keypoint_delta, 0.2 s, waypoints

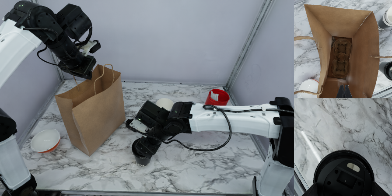R 13 553 350, -36 91 22, 51 0 86, 70. L -192 330 481, 17 89 41, 92 0 -39, 2. Camera 682, 3 66 75, 100 -4 0

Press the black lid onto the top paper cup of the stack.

R499505496498497504490497497 L499500499504500499496500502
